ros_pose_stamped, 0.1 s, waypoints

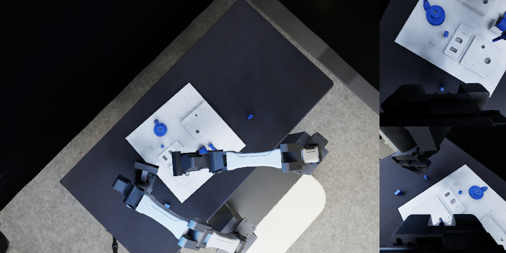R 384 131 87, 41 44 -80, 72 -70 -1, 10. L 454 321 56, 12 -32 -94, -91 -41 2, 26. Camera 402 99 1428, 5 -6 -100, -75 -66 0
right_pose: {position: {x: 0.3841, y: 0.1313, z: 0.0865}, orientation: {x: -0.873, y: -0.369, z: -0.291, w: 0.127}}
right_gripper: {position: 0.0098}
left_pose: {position: {x: 0.4535, y: 0.3212, z: 0.0559}, orientation: {x: 0.827, y: -0.534, z: 0.140, w: 0.104}}
left_gripper: {position: 0.0259}

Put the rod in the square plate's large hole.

right_pose: {position: {x: 0.3784, y: 0.1273, z: 0.0611}, orientation: {x: -0.884, y: -0.364, z: -0.270, w: 0.113}}
right_gripper: {position: 0.0036}
left_pose: {position: {x: 0.4528, y: 0.3214, z: 0.0550}, orientation: {x: 0.828, y: -0.533, z: 0.137, w: 0.106}}
left_gripper: {position: 0.0261}
